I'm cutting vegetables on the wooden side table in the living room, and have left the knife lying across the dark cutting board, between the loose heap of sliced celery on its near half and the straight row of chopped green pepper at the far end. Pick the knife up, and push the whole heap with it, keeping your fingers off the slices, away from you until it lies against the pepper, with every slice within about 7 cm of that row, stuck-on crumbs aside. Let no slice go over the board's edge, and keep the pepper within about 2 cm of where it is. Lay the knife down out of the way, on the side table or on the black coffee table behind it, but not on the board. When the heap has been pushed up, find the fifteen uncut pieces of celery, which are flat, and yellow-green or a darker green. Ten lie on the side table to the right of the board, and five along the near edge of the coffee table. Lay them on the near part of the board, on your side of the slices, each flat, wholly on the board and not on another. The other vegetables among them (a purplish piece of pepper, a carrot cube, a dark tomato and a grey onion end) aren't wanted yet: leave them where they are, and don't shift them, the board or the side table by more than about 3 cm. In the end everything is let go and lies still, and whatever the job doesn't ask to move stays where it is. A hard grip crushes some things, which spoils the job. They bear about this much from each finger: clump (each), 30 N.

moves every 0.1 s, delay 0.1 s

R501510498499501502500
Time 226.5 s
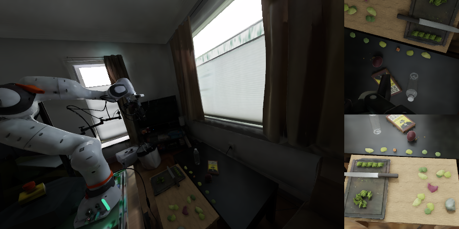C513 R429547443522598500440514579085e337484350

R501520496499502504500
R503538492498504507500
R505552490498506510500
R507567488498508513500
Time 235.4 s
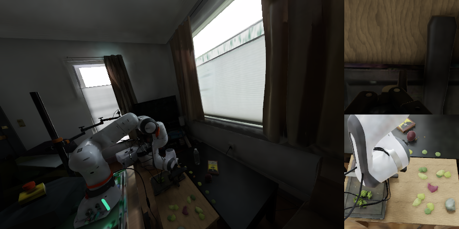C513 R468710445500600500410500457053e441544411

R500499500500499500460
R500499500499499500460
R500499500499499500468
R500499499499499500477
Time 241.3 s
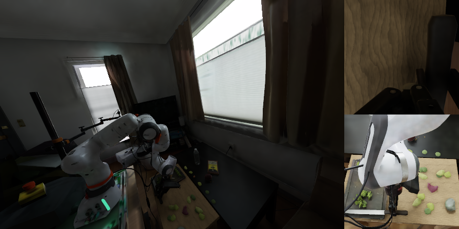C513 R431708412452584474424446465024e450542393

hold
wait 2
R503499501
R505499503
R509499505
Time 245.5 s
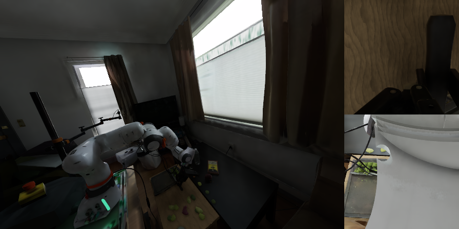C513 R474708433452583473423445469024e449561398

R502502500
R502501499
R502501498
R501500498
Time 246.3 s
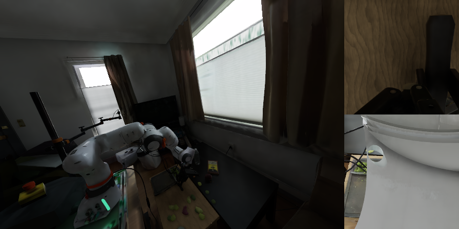C513 R475709433453583472422445469024e448561399

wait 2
R492496497
R485492493
R475486488
R469480484501500498490
R465464481504500491490
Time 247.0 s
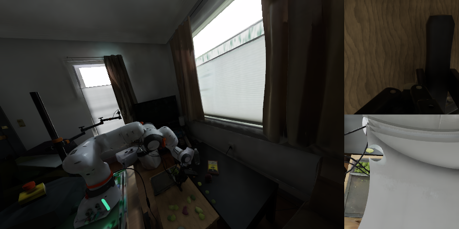C513 R471709432452583471423445469024e448559399

R463449478507500485490
R462444476507508482490
R460442475507517482490
R461454476505526484490
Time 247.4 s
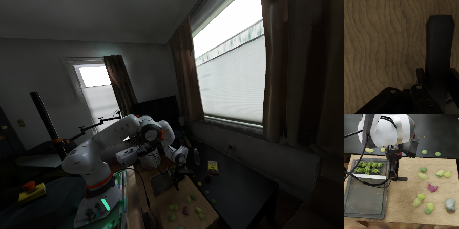C513 R465700430464591479413460473024e448541396

R465467479504532486490
R469477484503535488490
R473483489502537490490
R476486492501538490490
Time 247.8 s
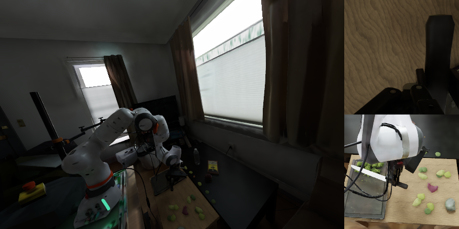C513 R458695425472596491404472505024e445529394

R478486494500538490490
R479486494499538489490
R479486495497538489490
R479486495496538490490
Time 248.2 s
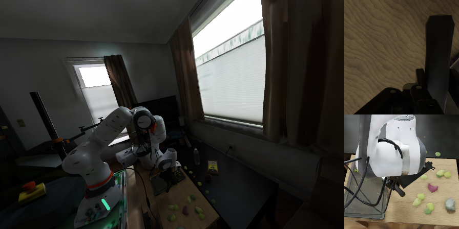C513 R454696423478598499410480539024e444527395

R479486496495538490490
R480485496495537491490
R481486495494537492490
R483494494494534493490
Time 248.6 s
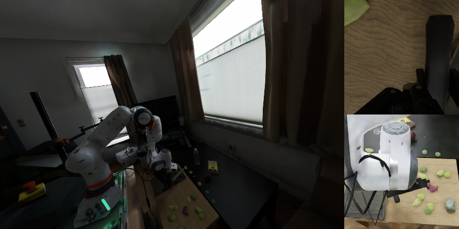C513 R450696423487599499434492575024e439526405

R485502493494532494490
R488516494496522495490
R491529495498514496490
R494537496499507497490
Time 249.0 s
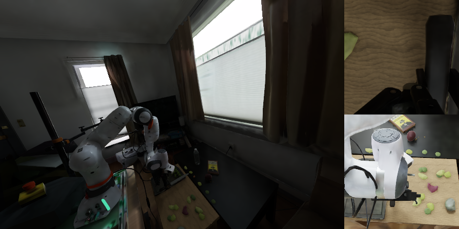C513 R447697422491599496455499589024e436528411

R497540498500504498490
R499534500
R500526502
R500519503
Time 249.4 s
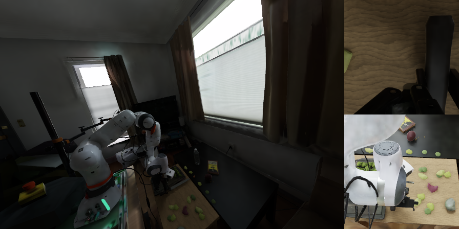C513 R445709420491599495459501591024e438538414

R500514503
R499508503
R498504502
R497501502
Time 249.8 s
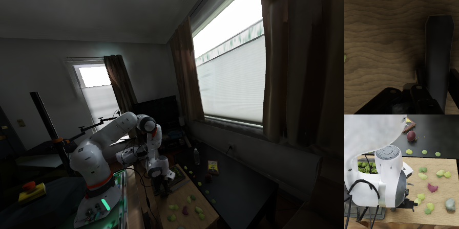C513 R446712421491599495459501591024e439542414

R497500501
R497499502
R496499502
R496498502
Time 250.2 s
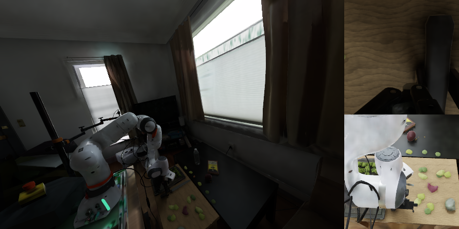C513 R446713421493600496459501591024e439543414

R496498501
R497497500
R498498499
R499498499
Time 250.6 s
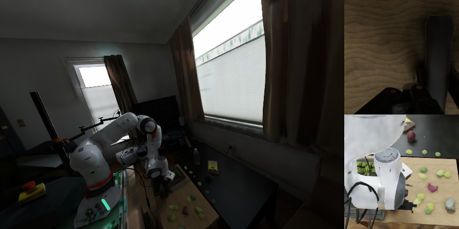C513 R445713421493600496459501591024e439543414

R500498500
R500498500
R500498500
R501498500
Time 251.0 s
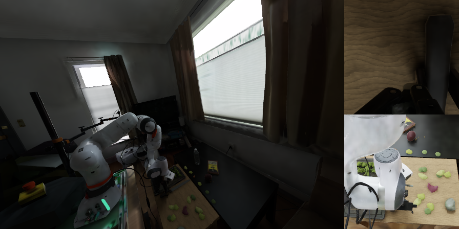C513 R445713421493600496459500591024e439543414

R501498500
R501498500
R501498499
R500498499
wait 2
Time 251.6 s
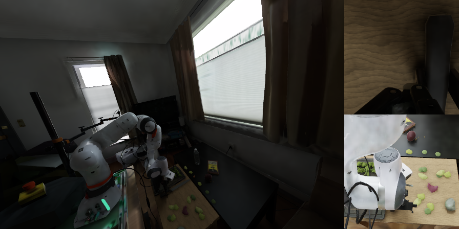C513 R445713421493600496459500591024e439543414

hold
hold
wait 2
R500502501500500500514
R500503501500500500511
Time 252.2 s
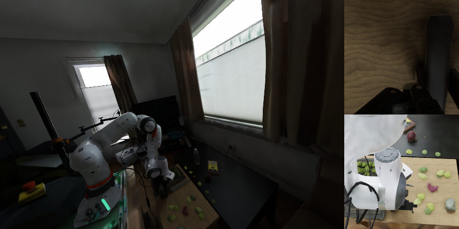C513 R445712421493600496459500591024e439543414

R500504501500500500511
R500505501
R500506501
R500507501
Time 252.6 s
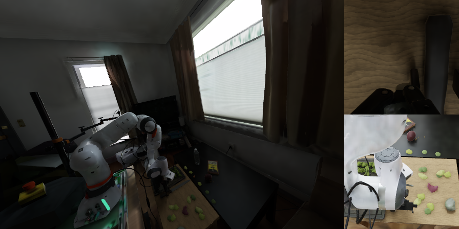C513 R445712421492600496459500591035e439543414

R500509501
R500510501
R500510501
R500510501
R500510501
R500510501
R501509501
R501507501
R502505501
R502504501
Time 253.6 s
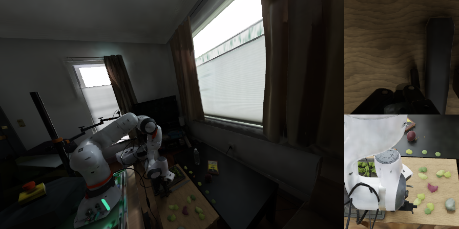C513 R445714421492600496459500591035e439544414

R502504501
R502504501
R502504501
R502504501
R502504501
R502504501
R502504501
R502504501
R502489501
R502475501
R503449495501503500519
R503425487501506500519
R505433457500519500517
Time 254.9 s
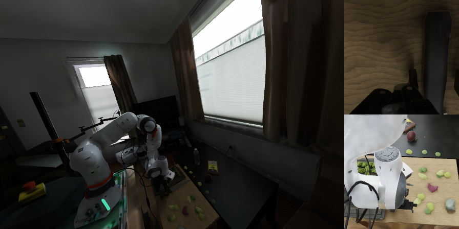C513 R447708421493600497461500592047e440539410

R507450429500531499507
R508474407500540499500
R509492398500545498500
R508511408500542498500
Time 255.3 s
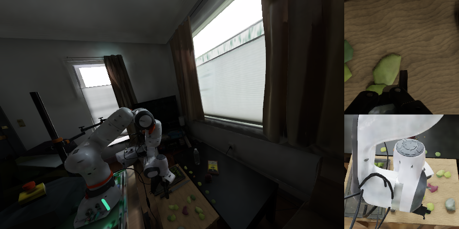C513 R451698398495600499494500600055e445531394

R507525423500538498500
R503536455500525499500
R501544480500515499500
R502539499500507498500
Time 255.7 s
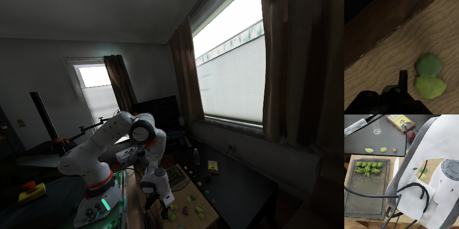C513 R452704378495600501524500597055e452537374

R502532506500503498500
R502520505
R503510502
R504503499
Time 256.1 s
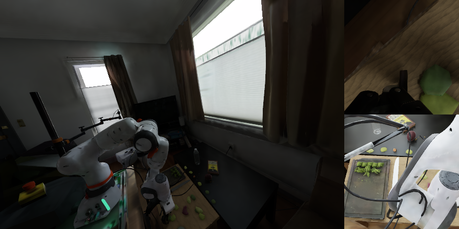C513 R452714379495600502528499596055e454547372

R503499499
R502498499
R501498499
R500498499
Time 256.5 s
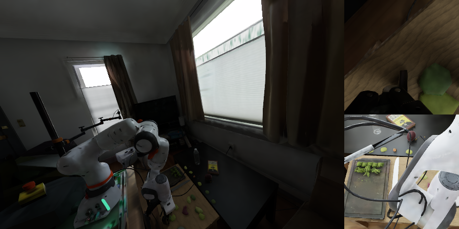C513 R452714379496600502528499596055e454548372

R500498499
R499498498
R499498497
R499498496
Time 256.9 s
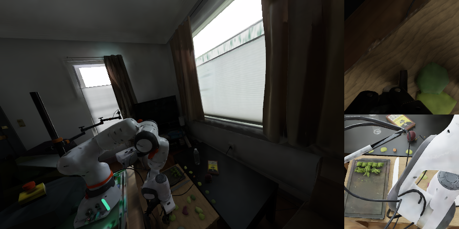C513 R453714380497600502528499596055e454548373

R499498496
R499498497
R499498498
R499498499
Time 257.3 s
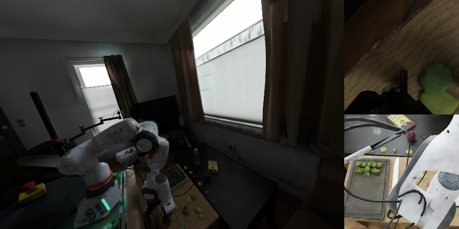C513 R453714379497600501528500596055e454548373

hold
hold
hold
hold
R500498501500499500460
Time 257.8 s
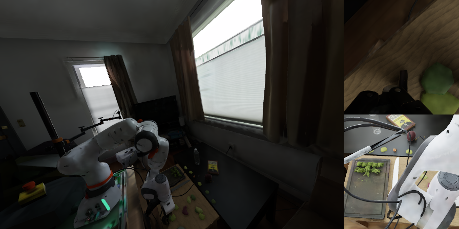C513 R452714379496600501528500596055e454548373

R500499501500499500460
R500499501500500500460
R500500500500500500460
R500500500500500500470
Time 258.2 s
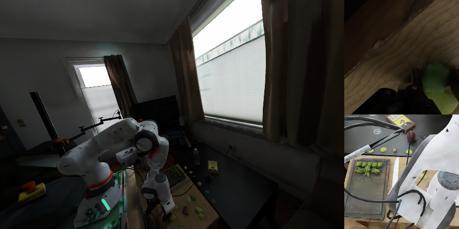C513 R452714379497600501528500596030e454547374

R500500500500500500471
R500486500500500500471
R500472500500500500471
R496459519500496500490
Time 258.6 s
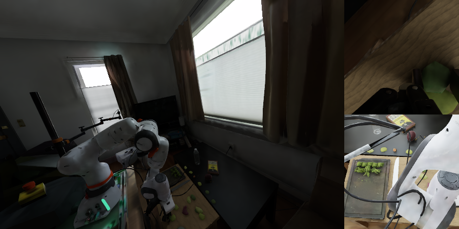C513 R452712379497600501528500596030e453544375

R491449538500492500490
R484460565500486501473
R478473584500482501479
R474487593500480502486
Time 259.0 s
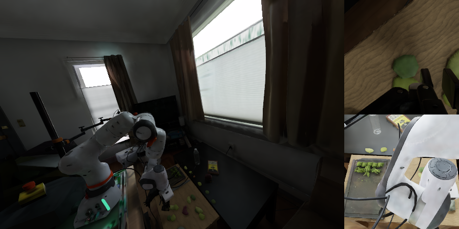C513 R451700393499600501516499599009e450535385

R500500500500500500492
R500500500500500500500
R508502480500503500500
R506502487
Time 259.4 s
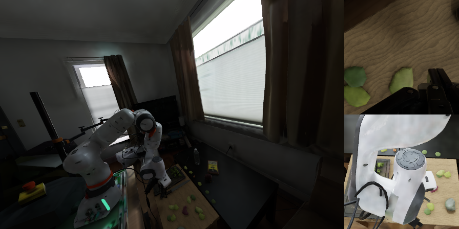C513 R448699401499600499511501599000e445532397

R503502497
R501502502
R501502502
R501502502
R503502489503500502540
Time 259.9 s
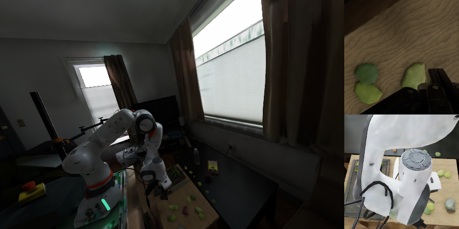C513 R449699400499600499512501599000e447532393

R505503474503502503540
R508506450503506505540
R511509431502508507540
R507521440502507507532
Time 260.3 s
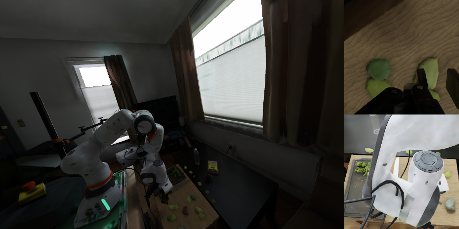C513 R451699389497600501516499599032e449533384

R504532457502505506523
R501535482501503504513
R500535498501501503500
R500527505
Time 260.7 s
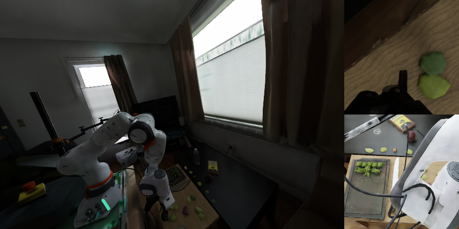C513 R452704377494600503521498598055e452536371

R501519506
R502512504
R503509504
R502507503
